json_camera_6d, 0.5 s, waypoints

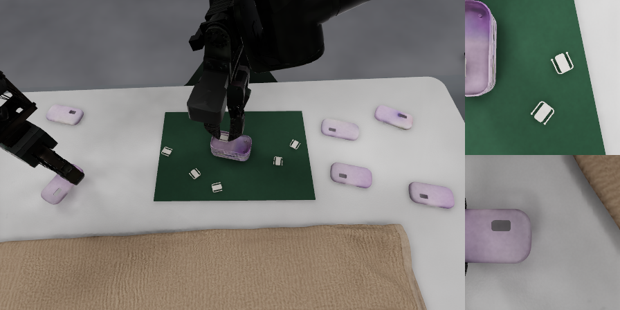R -340 41 573, 1 47 88, -88 -42 23, 46. L -18 -43 597, -3 58 81, -97 -20 11, 19. Camera 559, -1 -47 -88
{"right": {"position": [-0.340, 0.041, 0.573], "rotation": [-0.476, 0.779, -0.408, -0.879, -0.419, 0.227], "gripper": 0.046}, "left": {"position": [-0.018, -0.043, 0.597], "rotation": [-0.222, 0.788, -0.574, -0.975, -0.197, 0.106], "gripper": 0.019}}

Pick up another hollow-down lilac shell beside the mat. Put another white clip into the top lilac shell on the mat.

{"right": {"position": [-0.340, 0.041, 0.573], "rotation": [-0.476, 0.779, -0.408, -0.879, -0.418, 0.227], "gripper": 0.039}, "left": {"position": [-0.018, -0.043, 0.597], "rotation": [-0.230, 0.787, -0.573, -0.973, -0.204, 0.109], "gripper": 0.032}}
